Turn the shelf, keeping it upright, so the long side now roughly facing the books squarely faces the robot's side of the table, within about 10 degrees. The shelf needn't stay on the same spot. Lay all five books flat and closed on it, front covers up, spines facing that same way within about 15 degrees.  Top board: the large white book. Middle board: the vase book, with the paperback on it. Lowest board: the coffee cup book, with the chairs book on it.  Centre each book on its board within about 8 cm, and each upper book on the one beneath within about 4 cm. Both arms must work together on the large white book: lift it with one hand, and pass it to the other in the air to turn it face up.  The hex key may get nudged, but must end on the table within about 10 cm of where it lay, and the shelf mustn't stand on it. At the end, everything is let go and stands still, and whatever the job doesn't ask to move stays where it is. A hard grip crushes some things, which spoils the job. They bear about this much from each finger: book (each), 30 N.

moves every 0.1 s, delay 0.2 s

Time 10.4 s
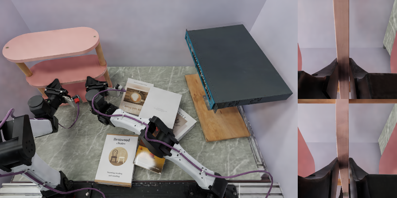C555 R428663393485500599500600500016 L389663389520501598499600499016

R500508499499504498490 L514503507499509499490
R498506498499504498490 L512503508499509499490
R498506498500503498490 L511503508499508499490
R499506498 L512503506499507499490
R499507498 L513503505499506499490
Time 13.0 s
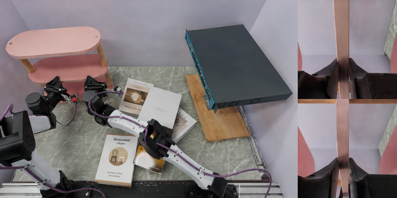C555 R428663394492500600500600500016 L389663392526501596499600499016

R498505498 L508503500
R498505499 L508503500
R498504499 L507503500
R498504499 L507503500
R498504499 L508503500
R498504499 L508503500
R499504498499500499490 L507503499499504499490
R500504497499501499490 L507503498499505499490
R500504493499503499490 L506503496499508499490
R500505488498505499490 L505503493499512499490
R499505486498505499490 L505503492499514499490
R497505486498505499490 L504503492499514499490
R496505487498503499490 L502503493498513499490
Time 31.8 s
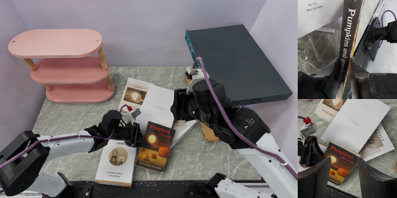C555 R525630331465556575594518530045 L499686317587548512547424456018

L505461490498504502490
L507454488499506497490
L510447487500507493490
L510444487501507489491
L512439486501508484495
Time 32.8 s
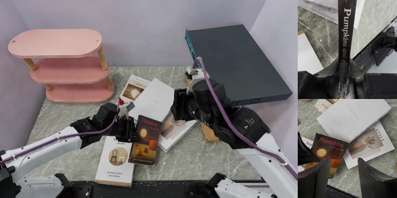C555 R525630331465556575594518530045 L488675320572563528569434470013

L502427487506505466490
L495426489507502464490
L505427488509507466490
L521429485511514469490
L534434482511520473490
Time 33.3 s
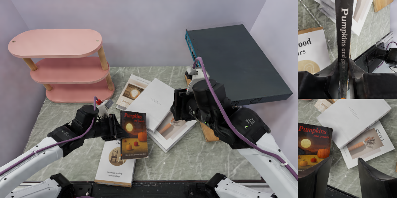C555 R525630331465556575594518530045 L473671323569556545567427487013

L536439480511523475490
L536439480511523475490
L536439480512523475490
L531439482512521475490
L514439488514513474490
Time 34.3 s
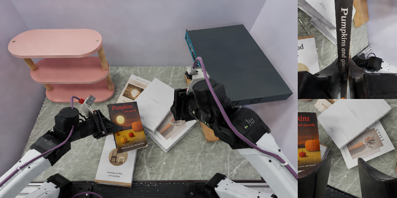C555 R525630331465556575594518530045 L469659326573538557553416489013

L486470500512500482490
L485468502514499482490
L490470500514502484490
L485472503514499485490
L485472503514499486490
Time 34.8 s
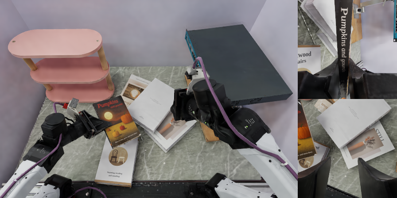C555 R525630331465556575594518530045 L455660331562531572544410500013

L490473501514502488490
L485475503514499488490
L485475504515499489490
L489476501515501490490
L484477503515499491490
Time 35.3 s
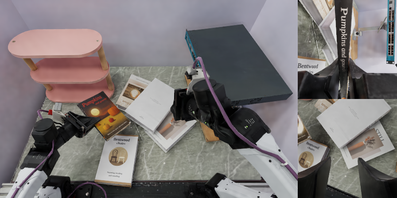C555 R525630331465556575594518530045 L444662336548526584535407508013

L484477504515498492490
L488477502515500493490
L484479503514498494490
L482479504515497494490
L486478504515499496490
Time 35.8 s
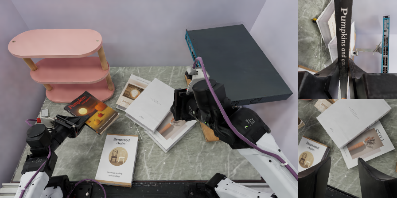C555 R525630331465556575594518530045 L431666340531524592525405516013

L483481505514497496490
L481482506514497496490
L484481505514498497490
L480484506513496497490
L480483506513495498490
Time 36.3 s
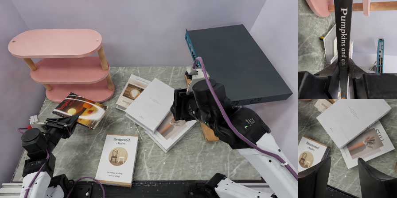C555 R525630331465556575594518530045 L416669343510523597515403521013

L484481506513498499490
L480481507514495500490
L477481509514494501490
L481481509514496502490
L479482513514495502490
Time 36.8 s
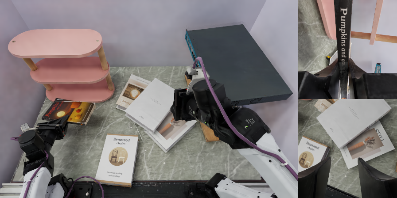C555 R525630331465556575594518530045 L403675344491527596504404527013

L478481516515495504490
L483477517516497505490
L490477520516500506490
L497474522517502507490
L503473524517505507490
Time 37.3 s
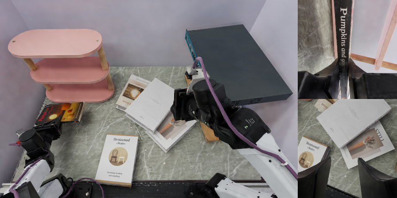C555 R525630331465556575594518530045 L391684347473533590494406533013

L508472522517507507490
L513467520517510507490
L516465518517512506490
L519466517516513505490
L520469517515514504490
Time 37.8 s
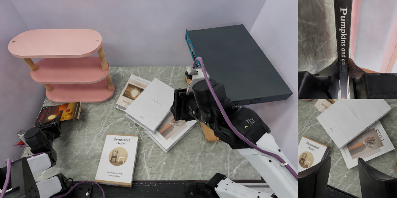C555 R525630331465556575594518530045 L387689350466535587494406535013

L521471517514515504490
L521472517514515503490
L520469517514515504490
L520466517516514504490
L518463516516514504490
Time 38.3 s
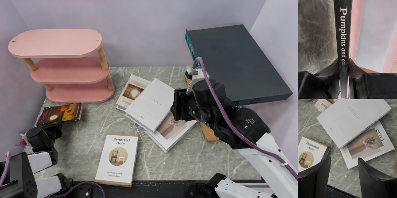C555 R525630331465556575594518530045 L389692351468538587493408537013

L518462516517514504490
L517462515516514504490
L517462515516514504490
L516463515516513504490
L515465514515512504490
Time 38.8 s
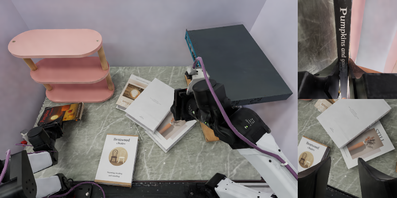C555 R525630331465556575594518530045 L389691351468537587494407537013

L514468513514511504490
L512473511511510503490
L510479508509508502490
L507487505506506502490
L505494501503503501490
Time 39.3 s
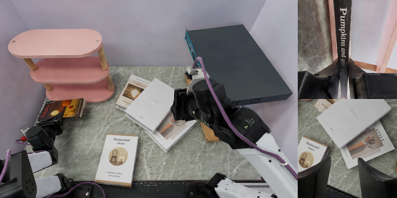C555 R525630331465556575594518530045 L392684355475526593498404527013

hold
L500504499
L499505498
L499505498
L499505498
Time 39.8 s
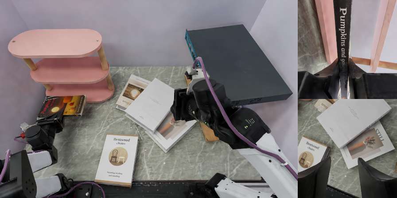C555 R525630331465556575594518530045 L393681355478522595500403523013

L499505498
L499505498
L499505498
L499505498
L500504499
R499504502500501497500 L500501505500499499490
R497508504500502493500 L499498512503500499490
R488517506500502487500 L501500527504500499490
R481524508499501482500 L501497540506501499490
R485520507499502484500 L500488539509501500490
R484521509500502483500 L499485541511500500490
R485520508501502482500 L498487541511499500490
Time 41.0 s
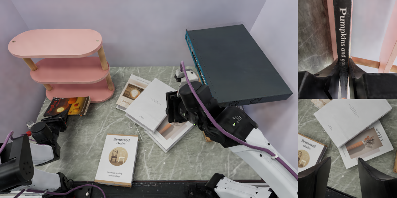C555 R520635331469560574594508533045 L396689361481529594498404529013

R486513504502501484500 L499492540509500500490
R482517505502500481500 L501497538508500500490
R481522506501501479500 L501498533507500500490
R487519505501501481500 L500495527507499500490
R485521504502501479510 L499496522507499499490
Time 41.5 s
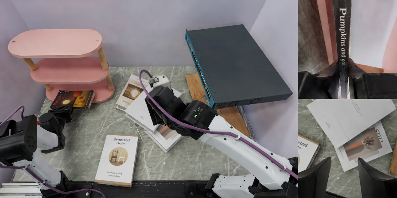C555 R509644334480566572593490535045 L397693374483526595499404527013

R486522504503501478510 L498498516506499499490
R489515504503501481507 L498498513505499499490
R486520504504501479509 L499500510503499498490
R487522505504501477508 L499502507
R490516505505501480506 L499503505
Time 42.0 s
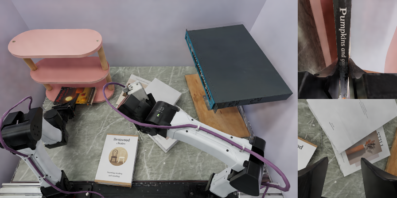C555 R497655335493569572587469539056 L398695381484523596500403523013

R488521505505501478509 L499502504
R490524506506501476509 L500502503
R494516507506501479506 L500501503
R493521507507500477509 L500501503
R495523507507499474508 L500501503
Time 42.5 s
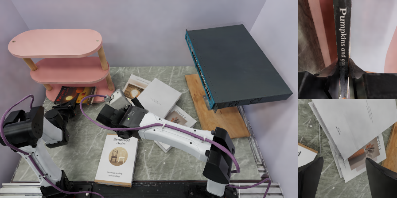C555 R486665337505566575578450538071 L398695382484522596500402522013

R495523511508499471513 L499501502
R497528512508498468507 L499501502
R505527512507498467507
R511520511506498469500
R513509510506499474500
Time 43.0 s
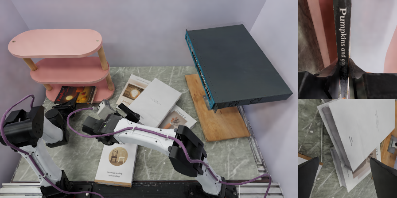C555 R479679341520559579561430537085 L397695382484521596499402521013

R513503509505499478500
R514500508504499480500
R514501507503499481500
R514501506502499482500
R514501506502500483500 L500502499
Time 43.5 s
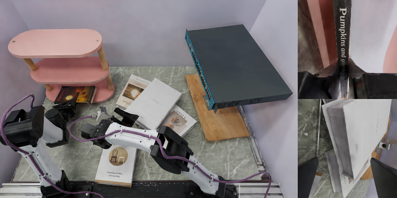C555 R480685343528552581546419536087 L397695382484521596498402521013

R514500506502500485500
R514500506502500486500
R514500505501500487500
R514498505501501488500
R513498505501501489500
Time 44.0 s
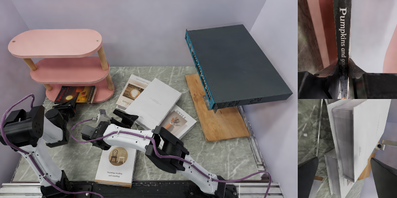C555 R480688344531549581540416536087 L397695382484521596498402521013

R513496504501501490500
R513494504502501491500
R513492504502501491500
R513492504502501491500
R512494503501501492500
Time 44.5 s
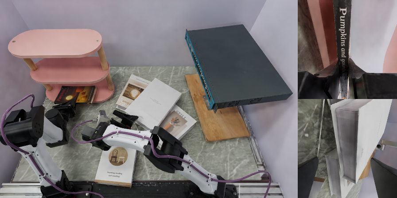C555 R480689344532549581538415536087 L397695382484521596498402521013

R509496502501500493500
R507498501500500495500
R504499501
R503501501
hold
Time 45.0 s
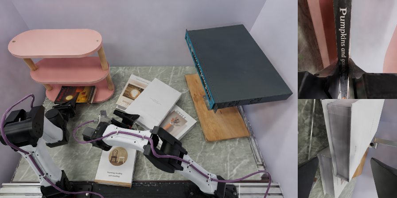C555 R483687345536545582532412535087 L397695382484521596498402521013

hold
hold
R499502499
R499502499
R499502499
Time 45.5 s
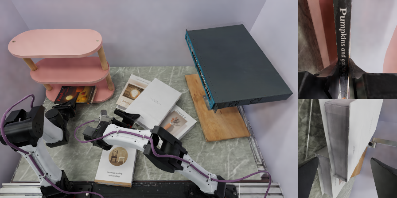C555 R483687345536545582531411535087 L397695382484521596498402521013

R499502499
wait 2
L500501500500500500514
L500502500
L500506501500500500512
L500508501
L501507502500501501514
L501504504500501501514
L500498506501501501523
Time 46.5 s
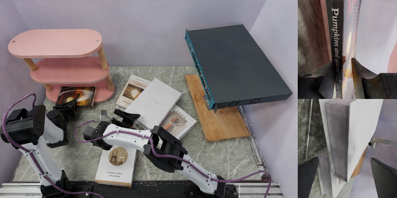C555 R483687345536545582531411535087 L397701382483526595497403526029

L500497507501501502514
L500497507501501502515
L500496508501501502506
L501496507501501501509
L501496506501502501505
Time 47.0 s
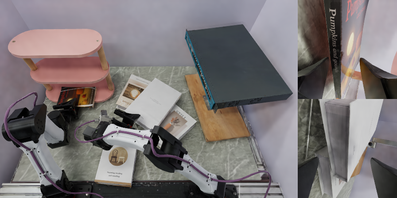C555 R483687345536545582530411535087 L397701382483526595497404526057

L501497506
L501497505
L501498505
L501500502
L502500497500501501500
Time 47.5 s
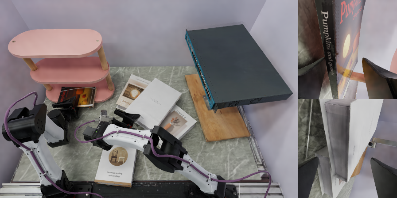C555 R483687345536545582530411535087 L397700383483525595497403524062

L502498493501502502500
L502497482
L502498474
L502498474
L499493477501500502500
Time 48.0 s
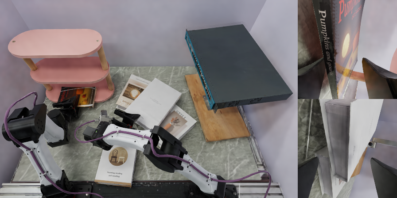C555 R483687345536545582530411535087 L398701382484526595497403525062

L498494478
L498495478499500502500
L498495480
L498495483499500502500
L498495486
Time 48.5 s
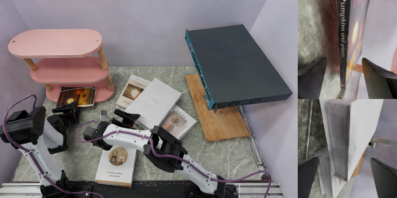C555 R483688345536545582531412535087 L398702375485527595497404527062

L497495486
L497495485499499502500
L497495484
L497494486
L497494490
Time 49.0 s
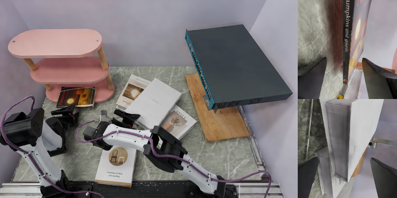C555 R483688345536545582531412535087 L398702372485529595497404529062

L497496492
L498496492
L498496492
L498496492
L498496494
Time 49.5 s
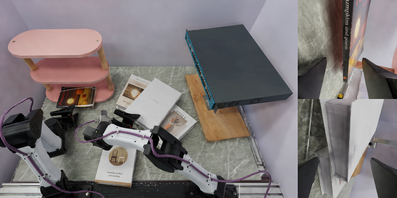C555 R483688345536545582531412535087 L398702370484529594498404529062

L499496497
L500498499
hold
hold
hold
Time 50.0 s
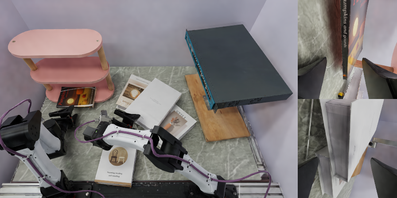C555 R483688345536545582531412535087 L398700369484528594499404529062

R501501503
R501503505500501501500
R504506511
R507508516499503500500
R510510521499503499500
R510508522499503499500
R507506518
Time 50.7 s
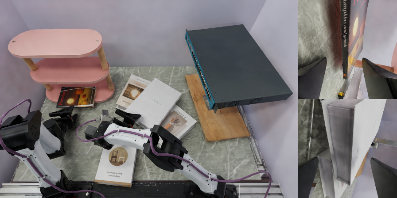C555 R485690348538546581533412534087 L398700369484528594499404529062

R506506514499501499500
R505507511499501498500
R505507511
R506508512499502498500
R506508512
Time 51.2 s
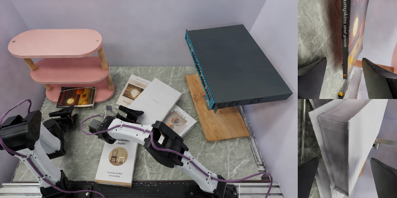C555 R487691352540546580533412534087 L398700369484528594499404529062

R507509511498502498500
R507509511498502498500
R504506507499501499493
R501501504499500499493
R499497503500499500486
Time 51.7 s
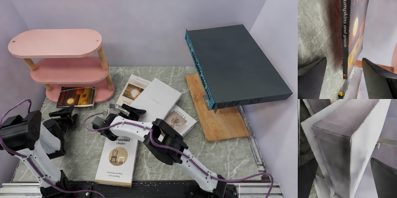C555 R490695355543546578533412534086 L398700369484528594499404529062

R499497502500499499486
R499497502500499499486
R500497502499499499486
R499498501499499500486
R498498501499500501486
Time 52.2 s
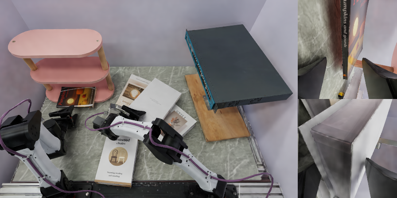C555 R490695356543545578532411533064 L398700369484528594499404529062

R498499500499500502486
R498499500499500502486
R498500500499500502486
R498501500499501503486
R498501500499501503493
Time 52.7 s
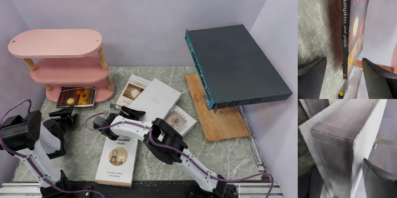C555 R490694356544544578530411534057 L398700369484528594499404529062

R498501500499501503493
R498501500500501503493
R498501500500501503490
R498502500500501503490
R498502500
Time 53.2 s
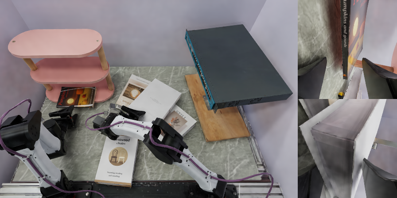C555 R490694356544544578530411534056 L398700369484528594499404529062

R498502500
R498502499
R498502499
R498502499
R498502499
R498502499
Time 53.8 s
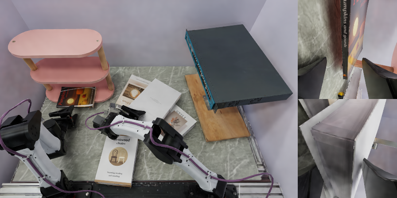C555 R490693356544545578530411534056 L398700369484528594499404529062

R499503499
R499503499
R499503499
R501497499501500499490
R504491499502500497490
R506480499505501495490
R509469500507501493490
R510458500508501490490
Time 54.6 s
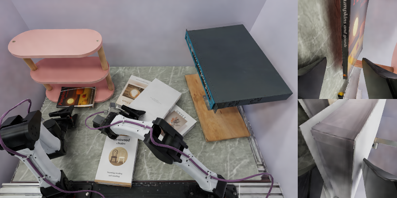C555 R490693356544544578532411532056 L398700369484528594499404529062

R511452500509500487490
R511446500509499486486
R511445501509498484486
R511445503505496485486
R510444504502495488486
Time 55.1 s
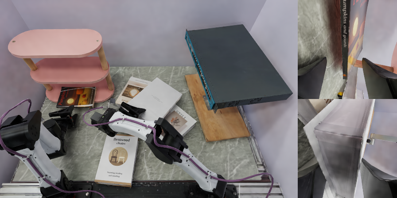C555 R491684356547541578535410527047 L398700369484528595499404529062

R512441506498495490486
R514434508495494492486
R514428509494494496486
R517428508493494497486
R515429504495493500486
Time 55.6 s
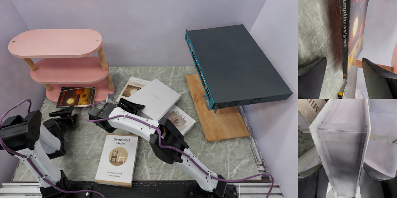C555 R491674358544546577537412531040 L398700369484528595499404529062

R513430500497491502493
R512428493500490505493 L501498500
R512423489503489509493 L503495499501501499500
R512433492505491505490 L502495499
R512433491507490506490 L506488498503502500500
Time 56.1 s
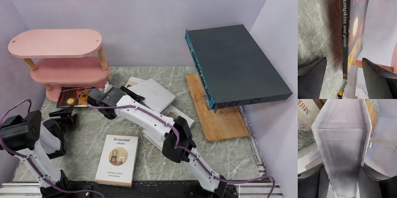C555 R490660357529560574553425540039 L398700369484528595499404528062

R511438489507490506490 L509481497505503500500
R507440485507488508490 L516467494509505501500
R506437481508487511490 L522455493512507502500
R504437478509487512490 L529443491516509504500
R503439478510487513490 L535437490519511505500
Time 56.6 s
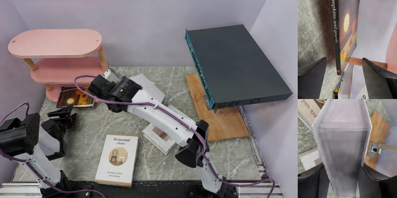C555 R488643352506565576568441544039 L399693366484522596500402522062

R503446481510488511490 L533443489517511505505
R503455484509489508490 L529452488515510505505
R503459487509491507490 L526458489513509505500
R506469493509494502490 L521476492508507504500
R506469492510494502490 L521476491508507504500
